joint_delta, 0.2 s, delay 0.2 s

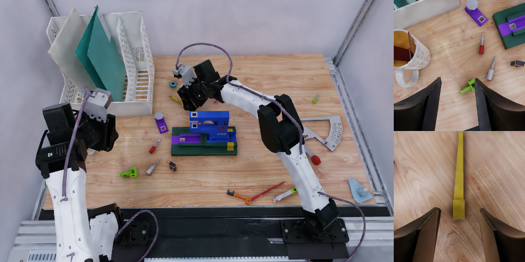R joints 35 142 118 -22 -15 -15, 485 80 40, 40 59 -70, 83 -56 0, 47. L joints 16 44 56 -51 28 24, 229 302 239, 78 -26 -57, -34 -94 -4, 37. Camera -200 51 920, 53 0 -85, -1 -100 -1

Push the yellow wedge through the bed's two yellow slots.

R500518502496500500501 L500500500500500500499
